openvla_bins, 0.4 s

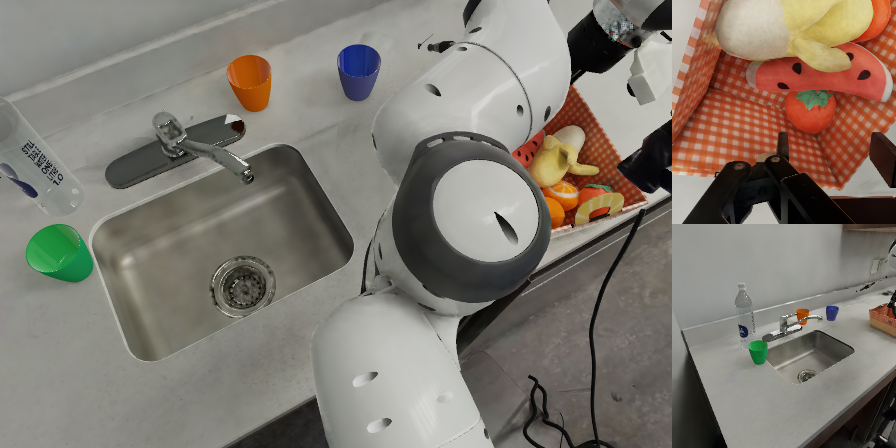R 303 -183 807, -35 44 83, -67 50 -55, 63. Camera 769, 0 -44 -90

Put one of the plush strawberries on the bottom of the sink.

121 140 154 126 110 143 181
